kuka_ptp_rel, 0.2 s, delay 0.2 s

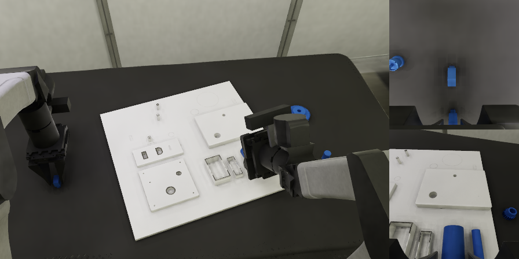R joints 1 85 29 20 -10 -7, 354 -221 25, 79 18 -58, 22 -98 0, 43. L joints -2 131 106 -69 0 0, 384 236 26, -5 0 -100, -3 -100 0, 25. Camera -121 -5 711, 66 -10 -75, -16 -99 -1

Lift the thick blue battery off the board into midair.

R: GRIP(42.6)
L: PTP_REL {A1 -0.02, A2 -0.11, A3 -0.34, A4 0.19, A5 0.00, A6 -0.02}
L: GRIP(24.6)
